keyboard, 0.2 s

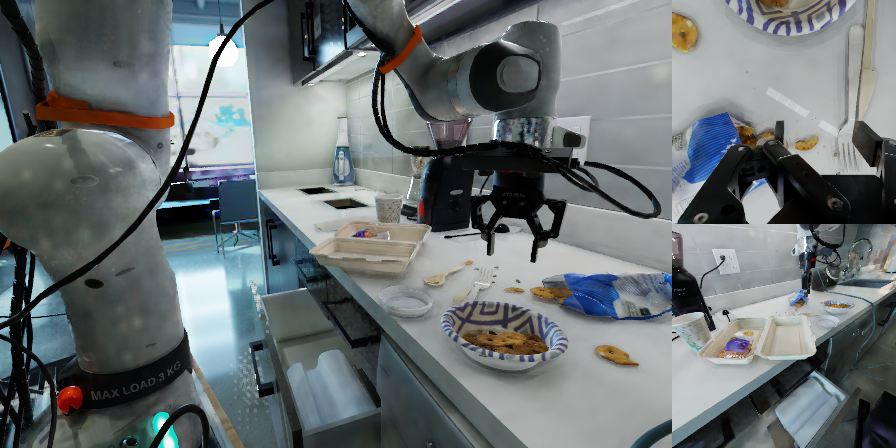R 288 200 562, -1 100 -3, -78 1 62, 60. Camera 290, -1 24 97, 100 4 0

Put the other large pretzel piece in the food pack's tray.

> d8 s23 e2
